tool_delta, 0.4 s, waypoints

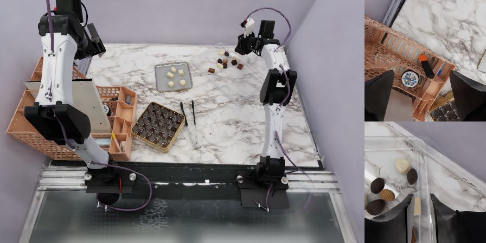R 302 758 862, -50 49 72, 80 -7 60, 22. L -352 546 568, -32 77 55, 87 0 50, 86. Camera 839, 0 88 48, 100 0 0

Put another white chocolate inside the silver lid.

R471492514505497503499 L500500500500500500501
